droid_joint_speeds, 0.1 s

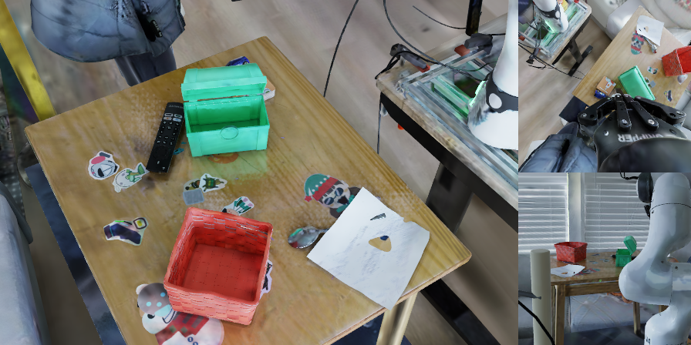R joints -25 25 -7 -59 19 68 27, 554 -220 207, -12 38 -92, 80 58 13, 1. Camera 968 502 783, -33 -53 -78, -85 53 1

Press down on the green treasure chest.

[-0.01, 0.04, -0.02, -0.05, 0.01, 0.05, 0.05, 0.54]
